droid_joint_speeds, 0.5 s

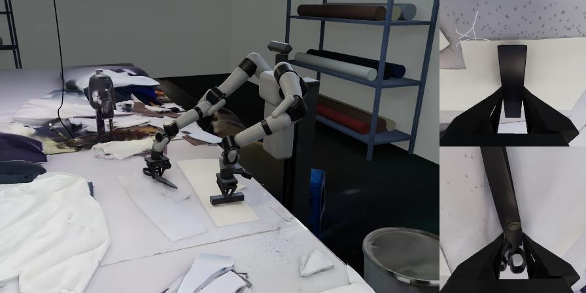R joints -45 -7 -28 -33 -60 5 -69, 595 -66 26, 7 0 -100, 97 24 6, 34. L joints -46 61 -65 -95 -70 -52 -37, 362 265 35, 1 1 -100, 3 100 1, 35. Camera 917 1699 822, -32 -88 -34, -94 34 0

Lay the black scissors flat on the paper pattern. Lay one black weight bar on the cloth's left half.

[0.08, -0.03, 0.15, -0.05, -0.19, -0.04, -0.02, 0.25, 0.03, -0.02, 0.02, 0.03, -0.03, 0.00, 0.02, 0.38]
